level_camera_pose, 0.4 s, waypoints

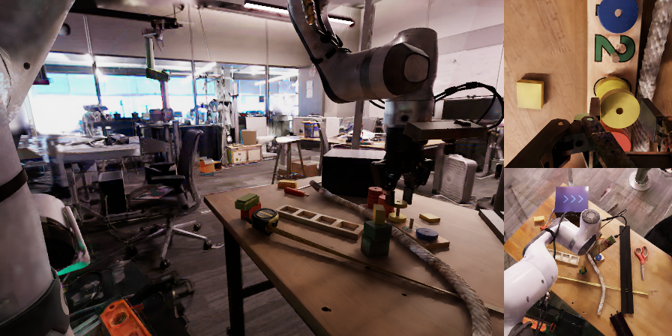R 328 202 538, 1 100 0, -99 1 -16, 36. Camera 265, -1 22 98, 100 3 0
R582551384501600500401501484036

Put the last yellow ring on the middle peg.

R582551384500600500401500483025
